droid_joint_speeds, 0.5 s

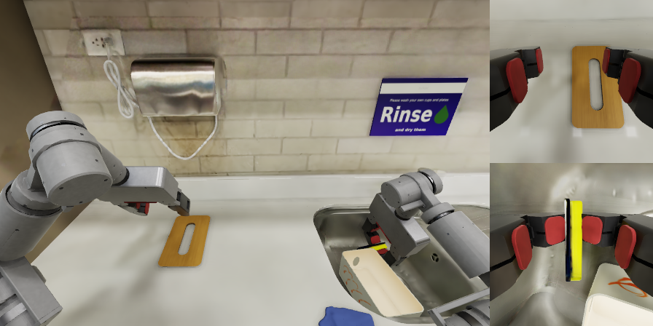R joints 157 -87 66 48 10 -91 -88, 770 -509 -137, 40 -16 -90, -91 -21 -36, 2. L joints -151 -96 139 -105 -15 122 -55, 710 239 112, 64 -1 -77, -6 -100 -4, 106. Torso joints 500. Base. Camera 124 -1 556, 90 -1 -44, -2 -100 -1

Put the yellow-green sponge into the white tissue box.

[0.04, 0.00, 0.00, 0.06, 0.00, -0.10, 0.01, 1.00, 0.00, 0.00, 0.00, 0.00, 0.00, 0.00, 0.00, 0.00, 0.000, 0.000, 0.000, 0.000]
